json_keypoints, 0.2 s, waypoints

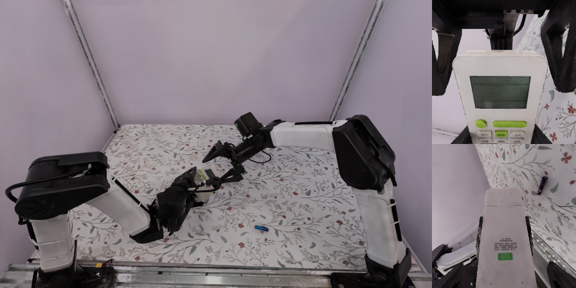R 281 26 153, -37 85 -38, -21 -47 -85, 88. L 283 79 123, 95 -29 -9, -22 -47 -85, 55. Camera -175 -5 653, 76 3 -65, 3 -100 -2
{"right": {"points": [325.1, -76.1, 198.8, 292.1, 51.2, 199.3, 269.1, 0.2, 107.5]}, "left": {"points": [168.4, 113.2, 133.7, 274.4, 61.1, 90.8, 291.2, 96.5, 154.5]}}

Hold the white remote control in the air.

{"right": {"points": [325.6, -75.7, 199.8, 292.2, 51.2, 200.1, 269.8, 0.9, 109.0]}, "left": {"points": [168.5, 112.9, 133.6, 277.3, 66.7, 101.2, 288.5, 90.4, 143.9]}}
